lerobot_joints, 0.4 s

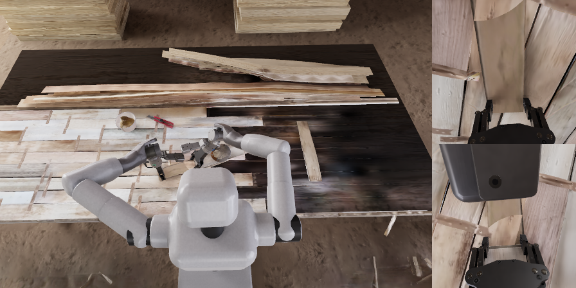R joints 85 7 -120 -60 56 9 47, 422 103 15, -17 52 -84, 95 31 0, 54. L joints -94 58 119 -105 -40 56 -40, 367 268 13, 1 -1 -100, -95 -31 -1, 53. Camera -151 -12 1224, 50 -1 -87, -2 -100 0
{"right_j1.pos": 85.1, "right_j2.pos": 6.7, "right_j3.pos": -119.6, "right_j4.pos": -60.0, "right_j5.pos": 56.1, "right_j6.pos": 8.8, "right_j7.pos": 47.0, "right_grip.pos": 75, "left_j1.pos": -94.1, "left_j2.pos": 57.5, "left_j3.pos": 119.0, "left_j4.pos": -104.8, "left_j5.pos": -40.4, "left_j6.pos": 55.6, "left_j7.pos": -39.9, "left_grip.pos": 73}

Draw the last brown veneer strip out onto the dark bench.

{"right_j1.pos": 88.1, "right_j2.pos": 3.5, "right_j3.pos": -121.3, "right_j4.pos": -61.8, "right_j5.pos": 55.2, "right_j6.pos": 16.3, "right_j7.pos": 45.9, "right_grip.pos": 76, "left_j1.pos": -96.5, "left_j2.pos": 61.6, "left_j3.pos": 122.0, "left_j4.pos": -106.2, "left_j5.pos": -37.1, "left_j6.pos": 53.7, "left_j7.pos": -42.4, "left_grip.pos": 48}
